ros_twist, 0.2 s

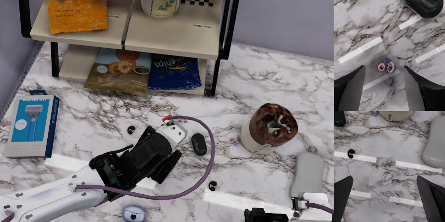R 241 -229 143, 80 16 -57, 20 -98 0, 104. L 322 56 38, 59 -29 -75, -44 -90 -1, 58. Camera 156 -5 777, 38 10 -92, 25 -97 0

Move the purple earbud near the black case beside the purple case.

right_twist: {linear: {x: 0.000, y: 0.000, z: 0.000}, angular: {x: 0.00, y: 0.00, z: 0.00}}
right_gripper: {position: 0.104}
left_twist: {linear: {x: -0.001, y: 0.000, z: -0.027}, angular: {x: 0.00, y: 0.00, z: 0.00}}
left_gripper: {position: 0.058}
